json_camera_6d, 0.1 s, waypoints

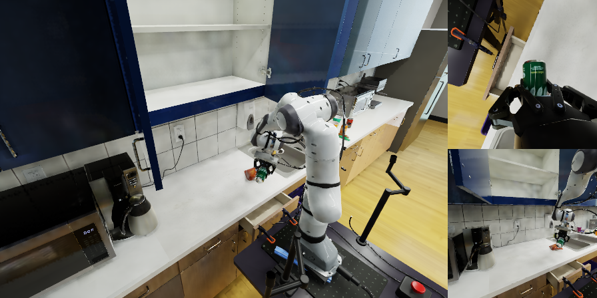R 238 166 1337, -18 90 41, -89 -33 32, 59. Camera 994, 0 -86 -52
{"arm": {"position": [0.238, 0.166, 1.337], "rotation": [-0.422, 0.304, -0.854, -0.889, -0.326, 0.323], "gripper": 0.059}}

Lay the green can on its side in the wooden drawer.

{"arm": {"position": [0.279, 0.209, 1.342], "rotation": [-0.484, 0.256, -0.837, -0.847, -0.377, 0.374], "gripper": 0.018}}
